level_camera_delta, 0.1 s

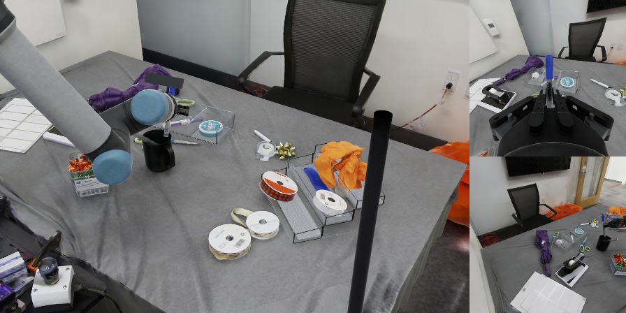R -179 647 1188, 2 48 88, 99 14 -10, 13. Camera 837, 0 56 83, 100 0 0

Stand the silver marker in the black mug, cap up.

R497517494500500500487
